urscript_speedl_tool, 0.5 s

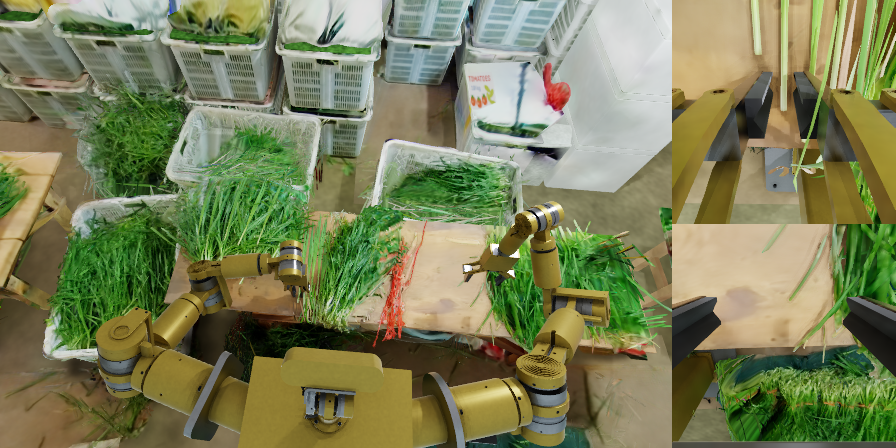R 520 1254 512, 2 100 -3, 99 -2 -12, 91. L -101 1394 517, 0 100 1, 100 0 -7, 17. Camera 1420, 2 86 50, 100 -3 0

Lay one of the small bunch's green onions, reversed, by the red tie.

speedl(in_tool([0.000, 0.000, 0.000, 0.00, 0.00, 0.00]), a=5) # right
rq_move(1) # right
speedl(in_tool([0.001, 0.001, 0.006, 0.00, 0.00, 0.00]), a=5) # left
rq_move(208) # left
